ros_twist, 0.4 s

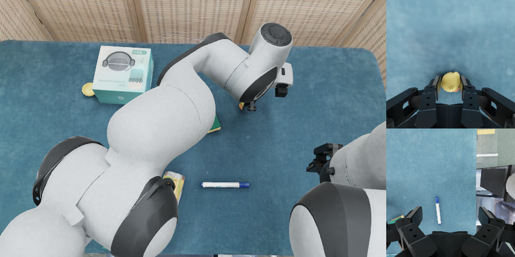R 329 -248 311, -3 -1 -100, -100 -1 3, 85. L 645 -165 34, 0 0 -100, -100 -3 0, 29. Camera 238 -17 853, 34 1 -94, 9 -100 2

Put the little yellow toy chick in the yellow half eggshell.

right_twist: {linear: {x: 0.000, y: 0.000, z: 0.000}, angular: {x: 0.00, y: 0.00, z: 0.00}}
right_gripper: {position: 0.085}
left_twist: {linear: {x: 0.000, y: 0.095, z: 0.161}, angular: {x: 0.00, y: 0.00, z: 0.00}}
left_gripper: {position: 0.000}
